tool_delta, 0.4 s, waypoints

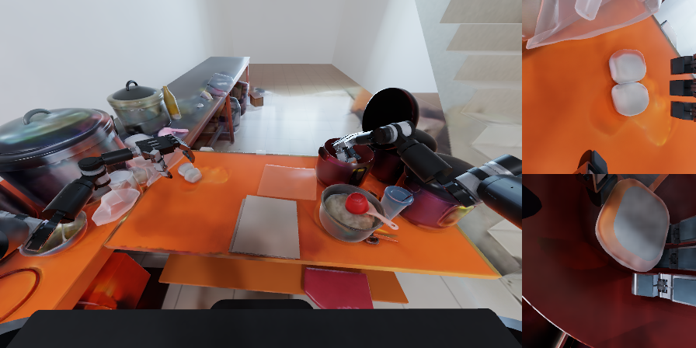R 446 579 722, 41 76 -49, -52 -25 -82, 40, tips -106 -56 138, -124 -129 132, -94 -142 128, -56 -141 123. L -423 550 666, -7 100 -7, 13 8 99, 114, tips -111 43 144, -160 173 129, -135 196 129, -107 212 121. Base. Camera 686, 0 66 75, 100 0 0

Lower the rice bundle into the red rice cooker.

R499498501500500500498t500500500i500500500m500500500r500499500 L500500500500500500500t500500500i500500500m500500500r500500500 B500500500
